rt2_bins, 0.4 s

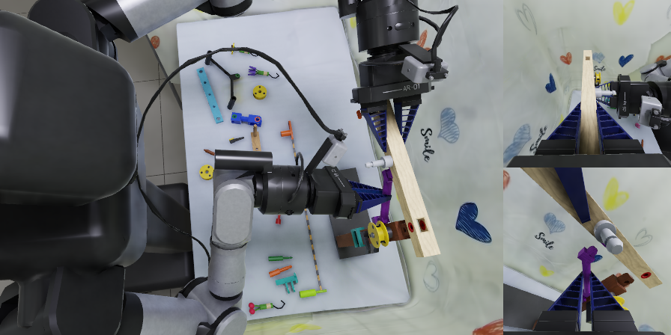R 510 -86 389, 99 -7 -11, 3 -71 70, 14. L 511 -16 462, 5 -89 -45, -100 -6 0, 26. Camera 254 -169 970, 3 27 -96, 99 -12 0

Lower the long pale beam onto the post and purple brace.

0 128 127 126 128 128 128 255 128 128 128 128 128 128 225
